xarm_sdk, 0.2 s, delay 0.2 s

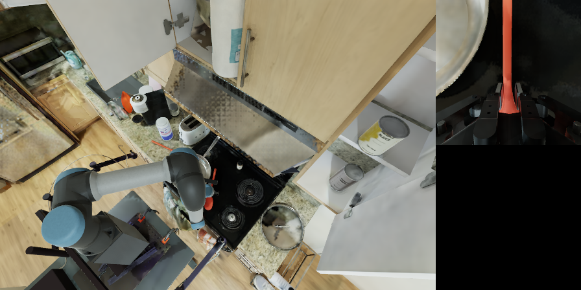R 552 -112 46, 25 15 -96, 48 -87 -1, 17. Camera 228 -460 1444, 40 34 -85, 64 -76 0
arm.set_servo_cartesian([551.9, -112.2, 45.7, -179.7, -17.0, 28.9])
arm.set_gripper_position(168)

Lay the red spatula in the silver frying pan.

arm.set_servo_cartesian([555.3, -115.6, 85.8, -179.8, -19.3, 26.6])
arm.set_gripper_position(0)
